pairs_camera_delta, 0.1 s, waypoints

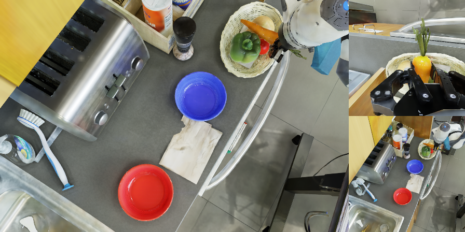R 277 -202 823, 2 -10 100, -50 86 9, 34. Camera 843, 0 -22 -98

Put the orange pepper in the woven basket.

position x=-5 y=-10 z=+8 rotation rx=+0.6 ry=+0.3 rz=-0.5 grip=+12
